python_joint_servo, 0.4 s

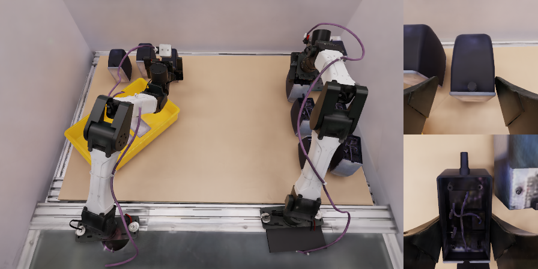R joints -15 128 112 -42 -2 -4, 516 -436 90, 51 -10 -85, -17 -99 1, 62. L joints -23 134 88 40 -19 -1, 615 102 107, 99 -7 -12, -7 -100 -3, 87. Camera -117 -5 842, 47 -2 -88, -6 -100 -1
right.servo_j([-0.265, 2.231, 1.962, -0.730, -0.038, -0.077])
right.gripper.move(0.062)
left.servo_j([-0.409, 2.336, 1.533, 0.689, -0.330, -0.018])
left.gripper.move(0.087)

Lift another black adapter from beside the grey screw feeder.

right.servo_j([-0.176, 2.145, 2.122, -0.811, 0.041, 0.035])
right.gripper.move(0.040)
left.servo_j([-0.481, 1.961, 1.283, 0.398, -0.534, -0.115])
